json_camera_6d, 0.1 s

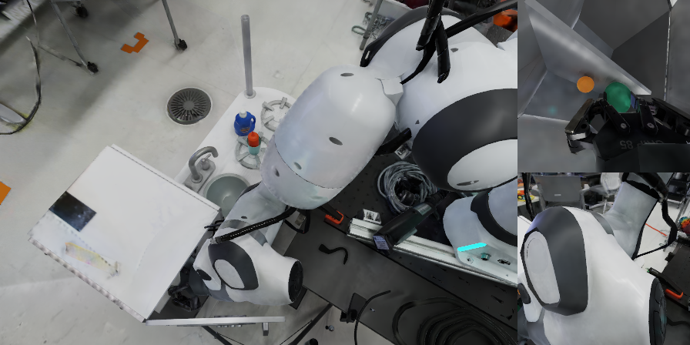R -215 234 783, -82 13 56, 9 99 -11, 52. Camera 1062, 0 -40 -92
{"arm": {"position": [-0.215, 0.234, 0.783], "rotation": [0.567, 0.039, 0.823, 0.087, 0.990, -0.108], "gripper": 0.052}}

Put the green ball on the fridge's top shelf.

{"arm": {"position": [-0.231, 0.240, 0.780], "rotation": [0.546, 0.017, 0.838, 0.106, 0.990, -0.089], "gripper": 0.012}}
